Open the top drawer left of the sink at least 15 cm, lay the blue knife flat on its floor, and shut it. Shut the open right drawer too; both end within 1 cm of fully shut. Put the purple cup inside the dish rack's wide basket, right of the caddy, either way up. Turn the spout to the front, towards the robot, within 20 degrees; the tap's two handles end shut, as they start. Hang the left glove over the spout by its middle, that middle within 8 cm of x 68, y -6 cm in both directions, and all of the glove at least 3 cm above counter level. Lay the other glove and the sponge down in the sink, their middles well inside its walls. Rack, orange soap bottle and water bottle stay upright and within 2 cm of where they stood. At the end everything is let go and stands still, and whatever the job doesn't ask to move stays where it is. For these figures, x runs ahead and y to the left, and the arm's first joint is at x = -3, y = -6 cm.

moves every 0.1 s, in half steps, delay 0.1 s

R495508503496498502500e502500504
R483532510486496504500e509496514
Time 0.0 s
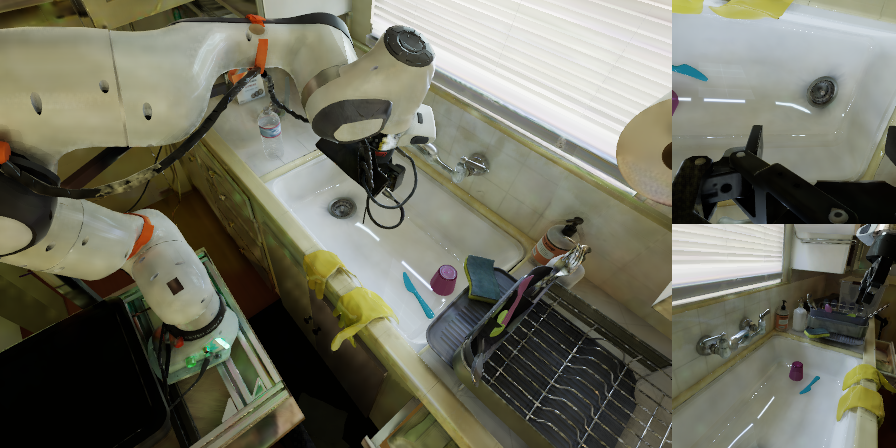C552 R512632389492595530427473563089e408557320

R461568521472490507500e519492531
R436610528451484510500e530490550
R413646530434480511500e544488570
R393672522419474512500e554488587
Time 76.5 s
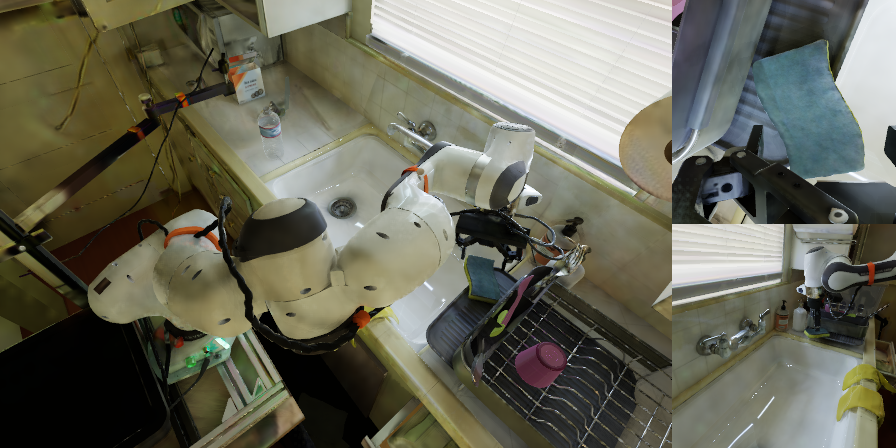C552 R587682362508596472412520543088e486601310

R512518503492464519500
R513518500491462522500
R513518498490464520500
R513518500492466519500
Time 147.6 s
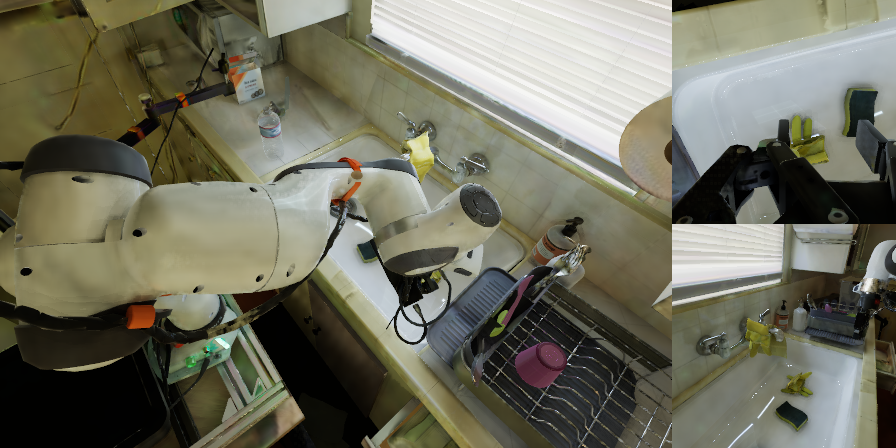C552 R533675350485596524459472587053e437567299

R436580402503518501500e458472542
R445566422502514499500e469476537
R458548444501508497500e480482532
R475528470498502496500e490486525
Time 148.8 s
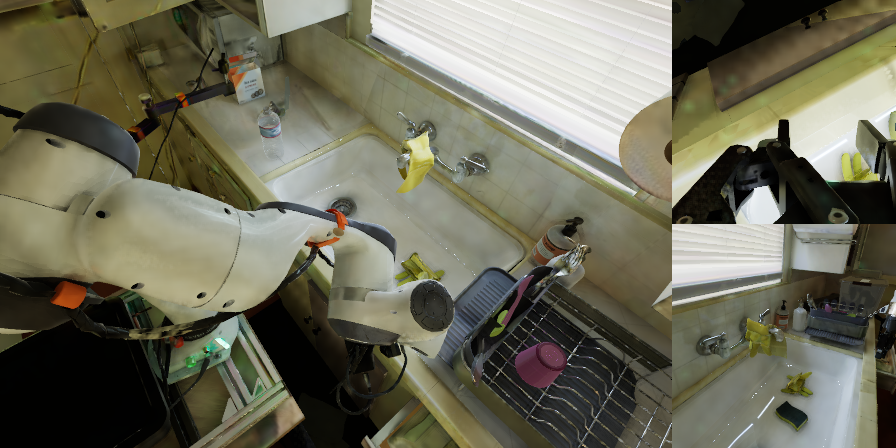C552 R520692329487595529476469592053e429562305

R506494504
R504496498
R504496498
R504498498
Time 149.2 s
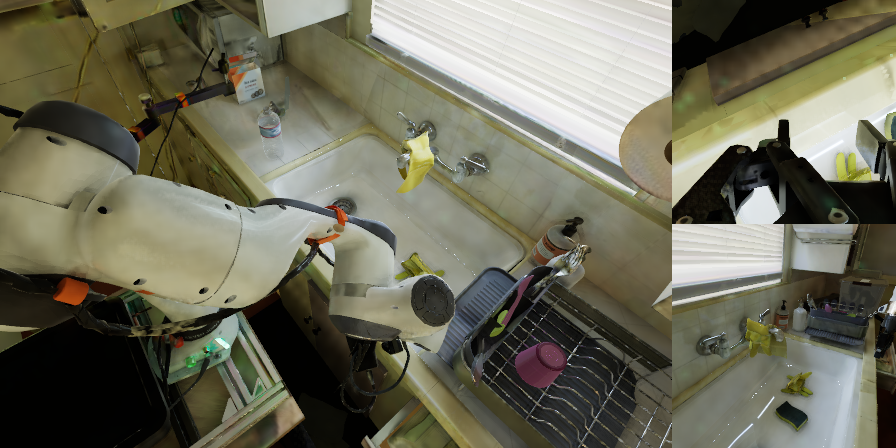C552 R520691330488595528472469591053e429562305

hold
hold
hold
hold
hold
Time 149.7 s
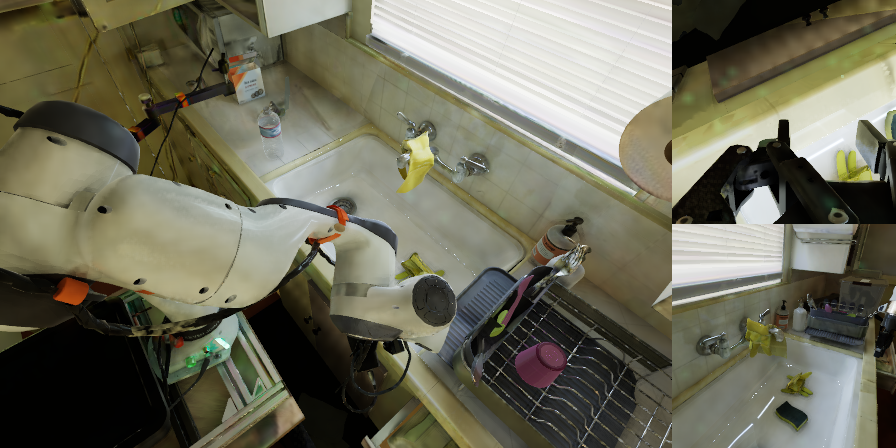C552 R521691330488595529472469591053e429562305

hold
hold
hold
hold
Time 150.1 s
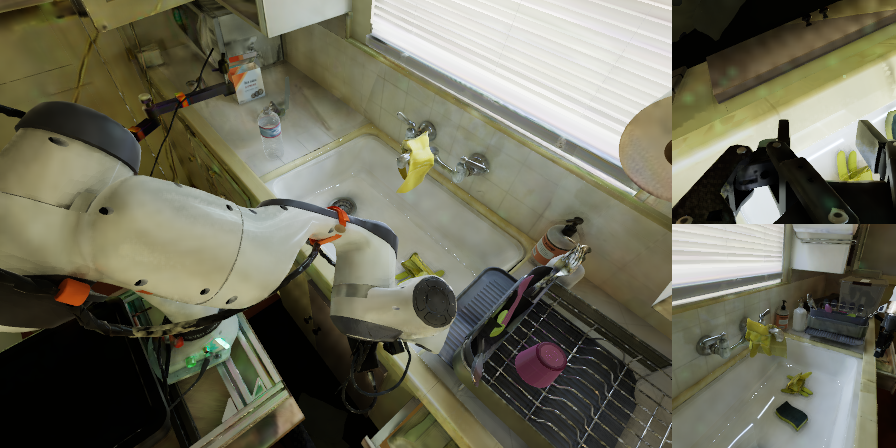C552 R521691330488595529473469591053e429562305

R495512476497498495483
R493528448494496487483
R491542425491492480486
R491540434491494480495
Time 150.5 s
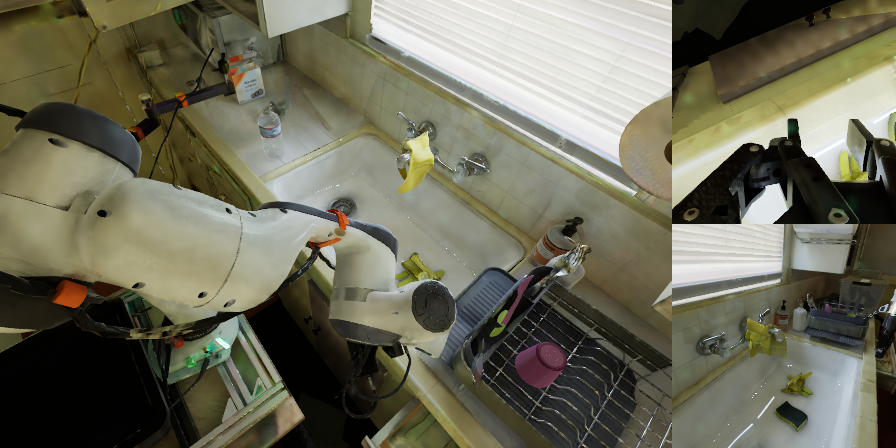C552 R521692326489595528471470591038e429562305

R488546433491492480484
R488548433492490477484
R488552424491490476484e485510472
R490542441492492479492
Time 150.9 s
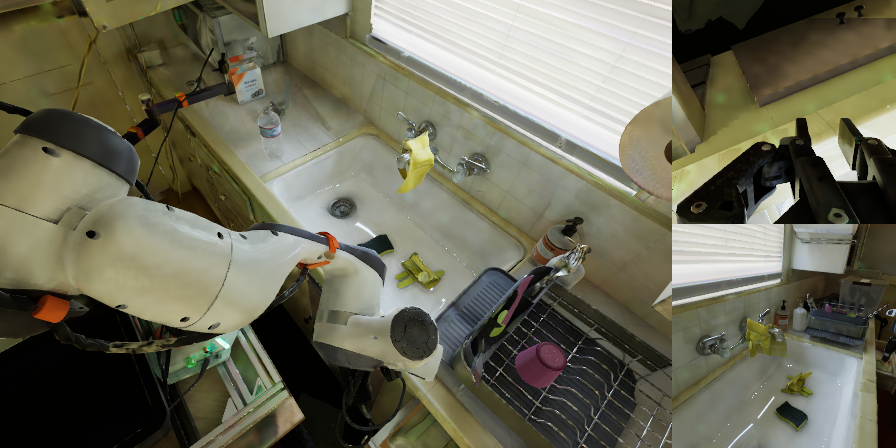C552 R520698315497597524466476591024e427563303

R488542442492492479483
R488542442493490475483
R488546433492488473486
R489538452494490478500
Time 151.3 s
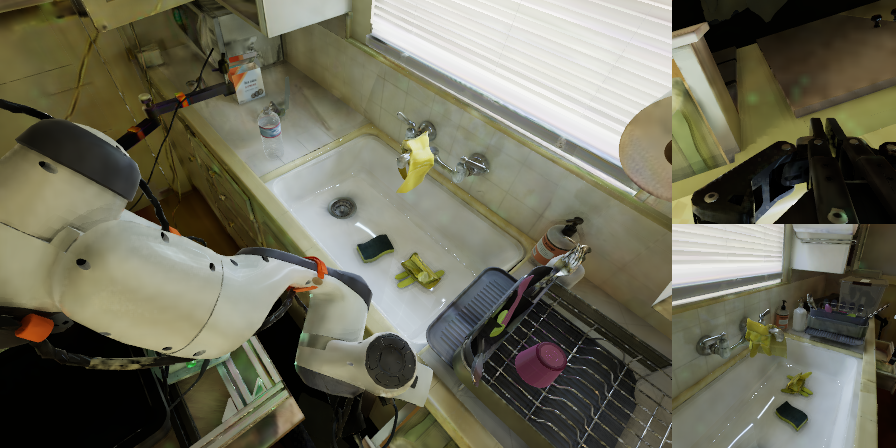C552 R518704303504598519461484591005e426563301

R488536455496500478500
R489536454497508475500
R487542444498512472500
R488534466500510478490
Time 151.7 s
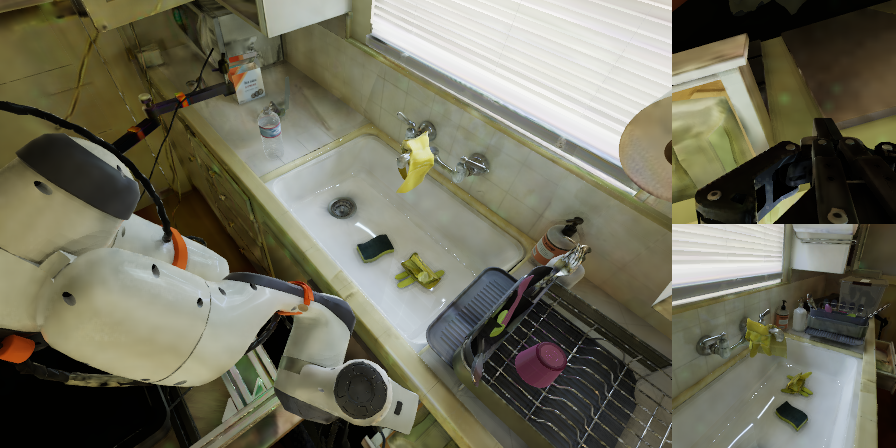C552 R516709292513598515462491592003e425565298

R486532467502512477497
R487532462503516474498
R484536452502520472500
R480542448503524470500
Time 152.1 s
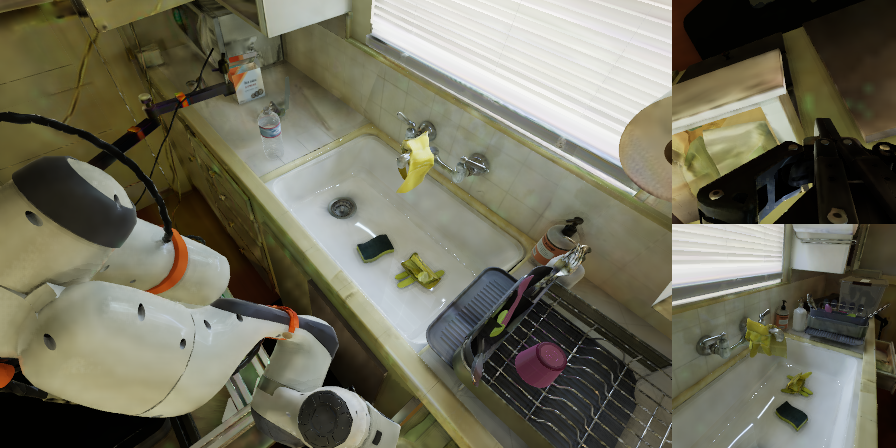C552 R512713281523597512469495595000e424567294

R482544449504526467500
R488540466503522470500
R500552476506514475500
R512564483508508481500
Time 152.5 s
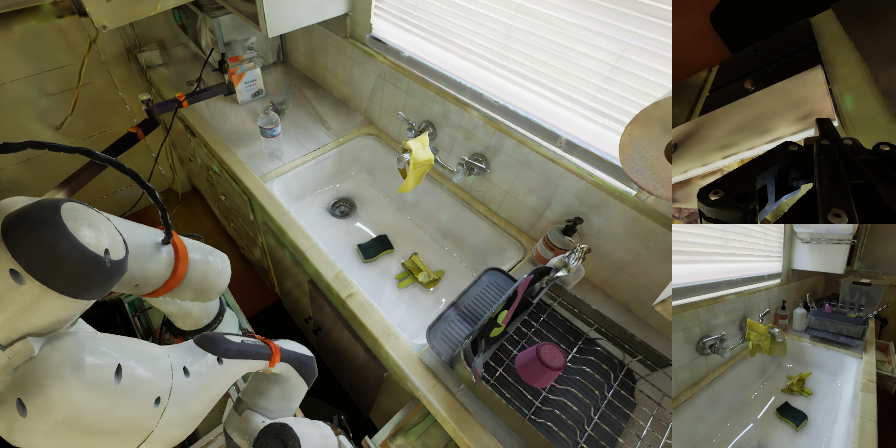C552 R508719269535593507482499598000e422572286

R519576480510504484500
R542584491512502483500
R560588505516502482500
R568586519516502482500
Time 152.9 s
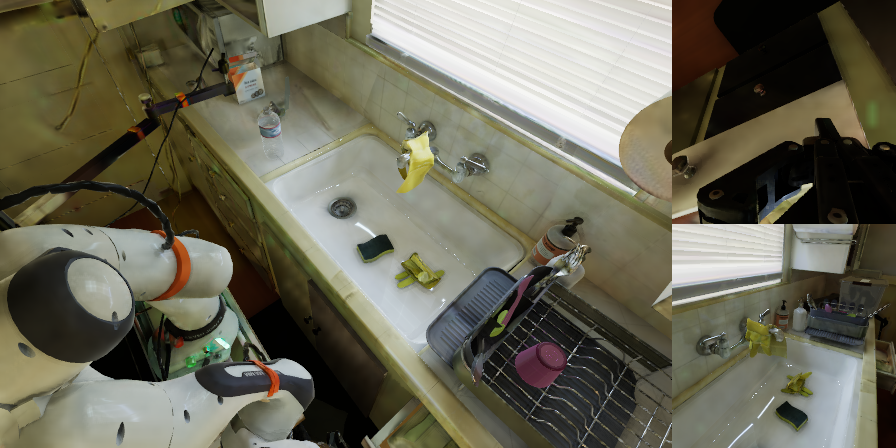C552 R507728263538592508486497599000e423580277

R582562543516500482500
R591540561516498483500
R595520575516498483500
R576508562513500485500
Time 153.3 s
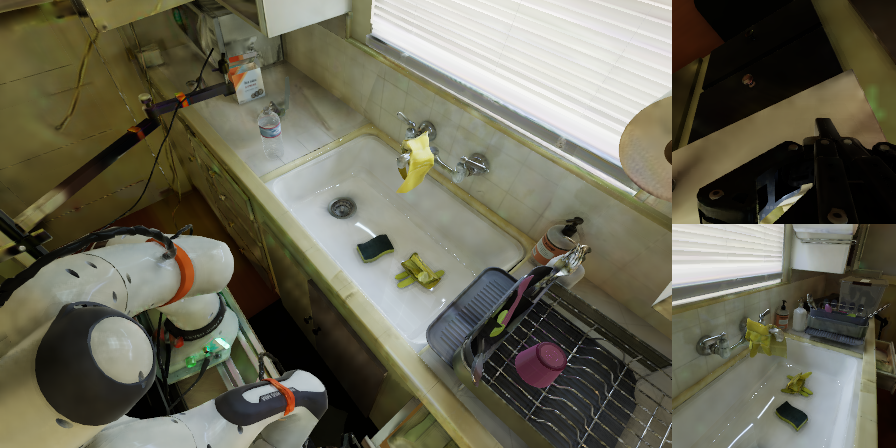C552 R516737266542589514485492598000e427591269

R577500565514502487500
R588496578517502485500
R600494590519502484500
R589494582517502485500
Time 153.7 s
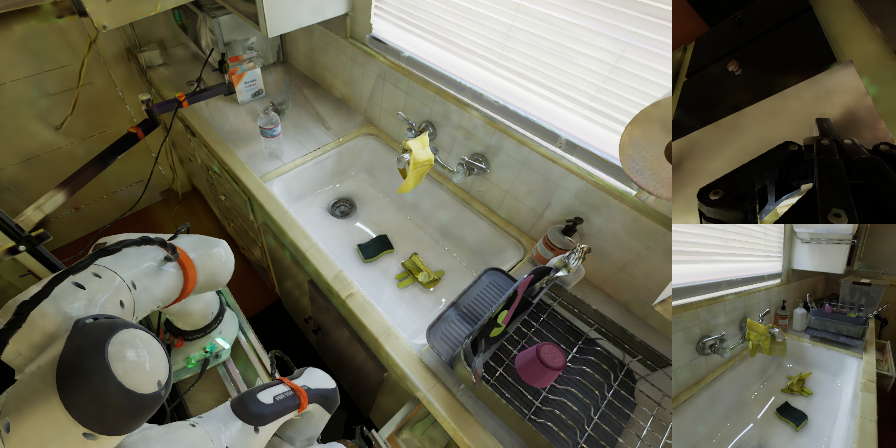C552 R524739271544588518482489598000e431595267

R594494586519502484500
R596494587519504484500
R589494582520504486500
R588492582516504488500
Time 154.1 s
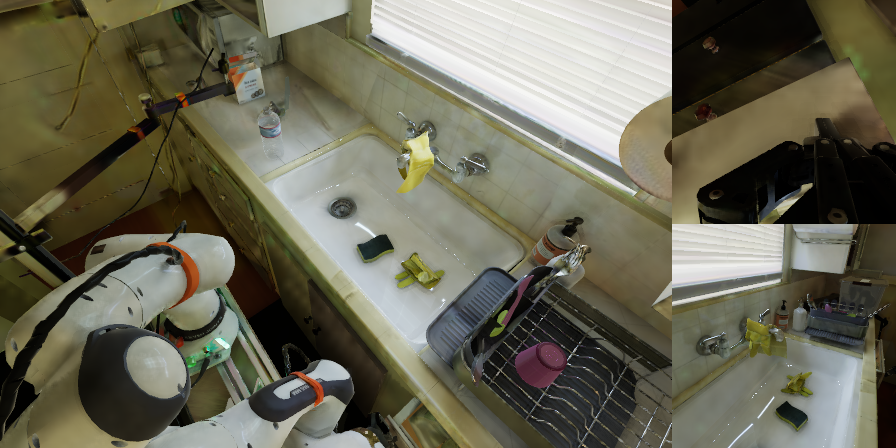C552 R533739279547585523480485597000e435599266

R586492579515506489500
R576492572511506490500
R569492567509506491500
R559492559507506492500
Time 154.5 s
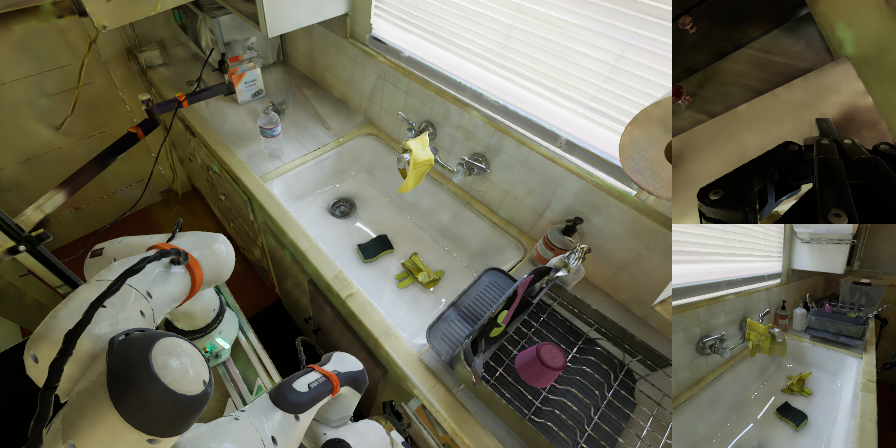C552 R542739285548584525480482596000e441602266

R548492550507506492500
R538494542507506492500
R531494536508506494500
R524496533508508494500
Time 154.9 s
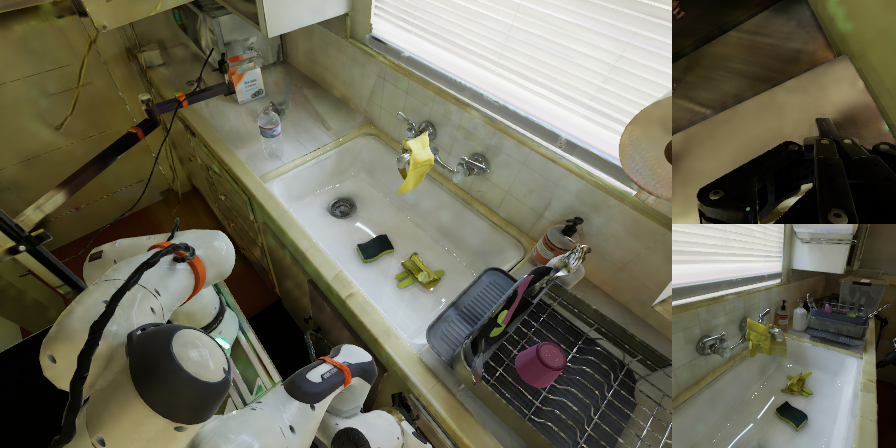C552 R547738289548584526479482596000e445603267

R521496530508508494500
R497484517506506495500
R471472505506506493500
R450462493506506493500
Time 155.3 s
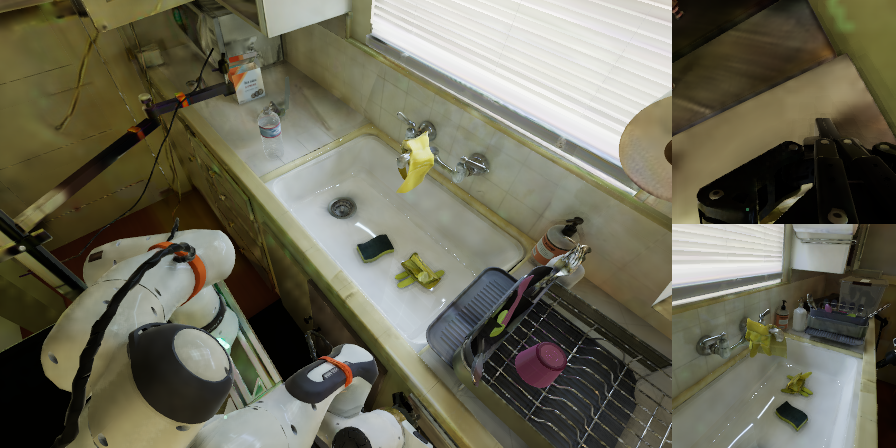C552 R547738289549584526480482596000e445603267

R430444491506504493540
R417430497506502495540
R419428512505498496540
R426432522504496498540
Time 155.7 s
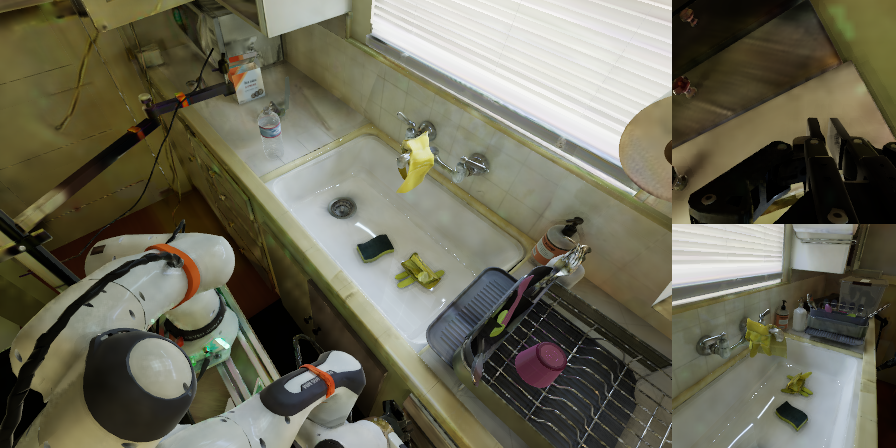C552 R540733283551582525483481597016e435600265

R440444528502496499540
R453452531502496499540
R464460532502496499540
R470466530502496499537
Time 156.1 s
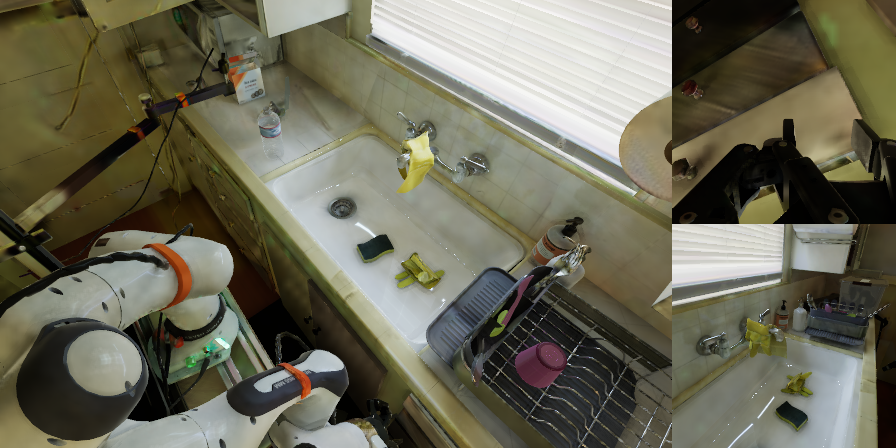C552 R532727282552582525484480597051e425595266

R474470530502496499533
R478474528502496499524
R482476528501496497515
R486480527501496497507
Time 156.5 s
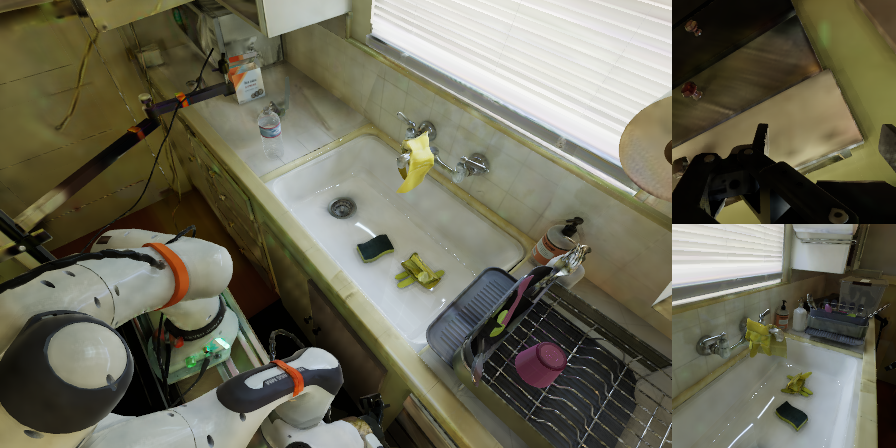C552 R530725282551582526484480597085e422593267

R490482527
R492482526
R492482526
R492482526
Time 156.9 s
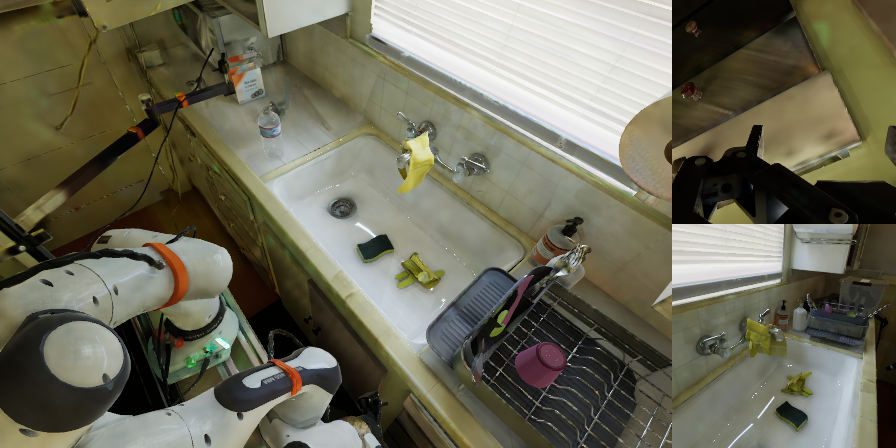C552 R529725283551582526484480597089e422593267

R492486521
R493490514
R496494506
hold
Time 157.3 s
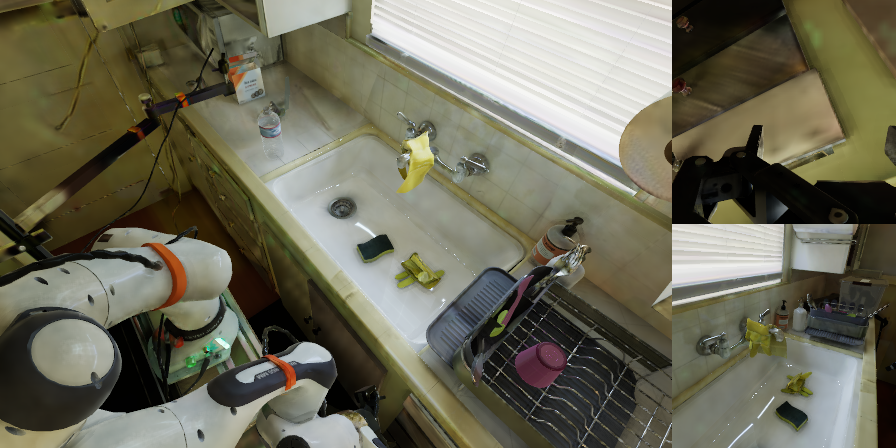C552 R528723286552581527481480596089e420592268

R504498498
R505500497
R505500497
R504500498
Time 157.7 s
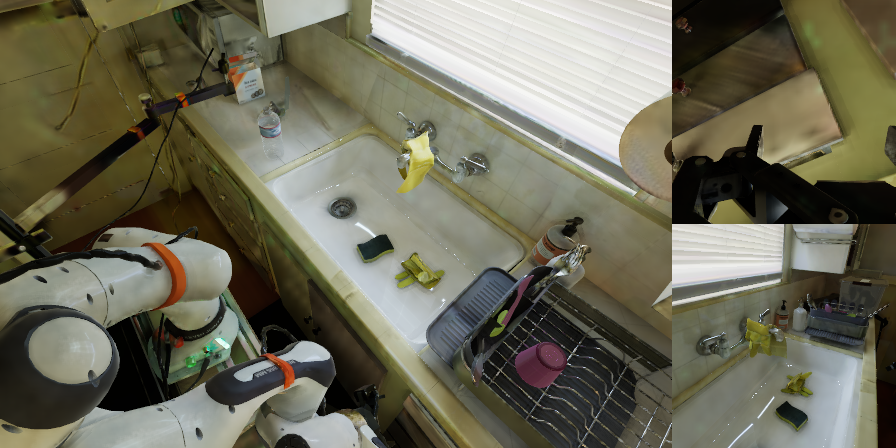C552 R528723286552581527481480596089e420592268

R504500498
R504500498
R504500498
R504500498
R504500498
R504500498
R504500498
R504500498
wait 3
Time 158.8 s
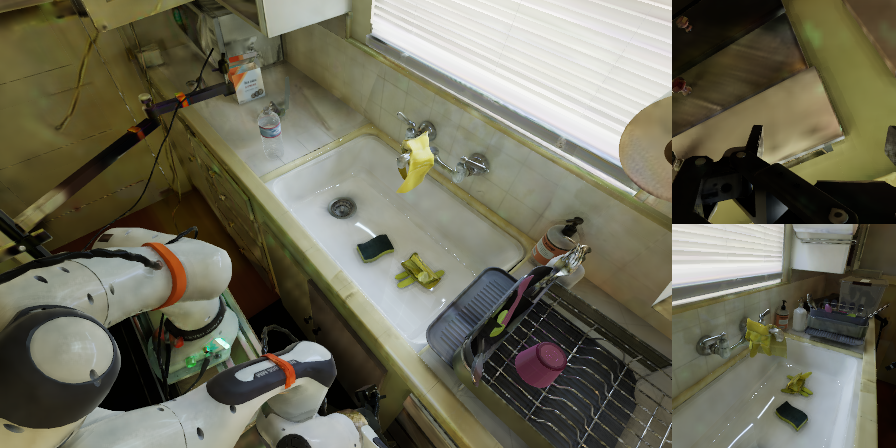C552 R529723286552581527482480596089e420592268

hold
hold
hold
hold
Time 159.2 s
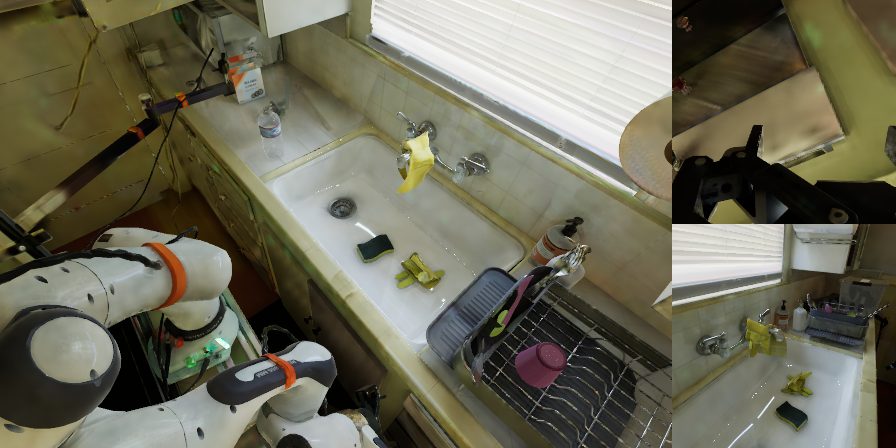C552 R529722286552581527482480596089e420592268

hold
hold
hold
hold
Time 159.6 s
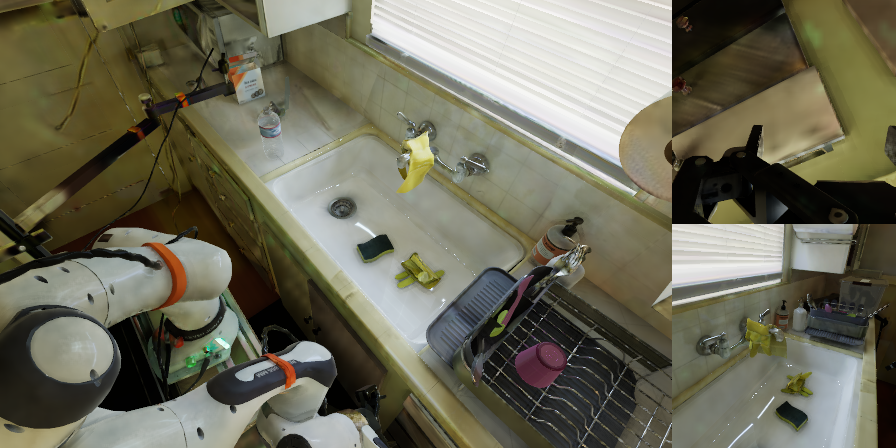C552 R529722286552581527482480596089e420592268

hold
hold
hold
hold
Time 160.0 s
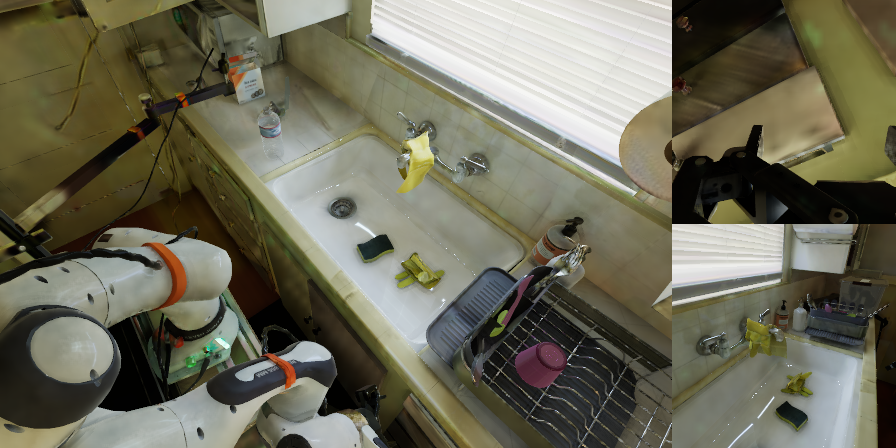C552 R529722286552581527482480596089e420592268

done
